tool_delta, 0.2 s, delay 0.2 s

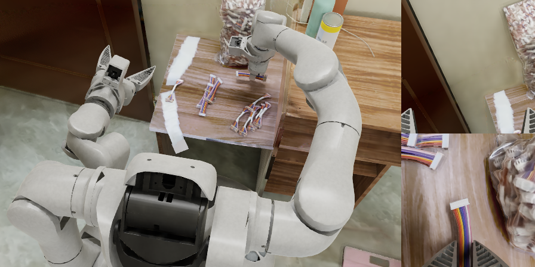R 181 1125 919, 1 96 28, 28 -27 92, 14. L -186 860 753, 16 37 92, 91 30 -28, 119. Camera 1174, 0 85 52, 100 0 0

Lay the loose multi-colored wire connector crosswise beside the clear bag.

R496496527499500497513
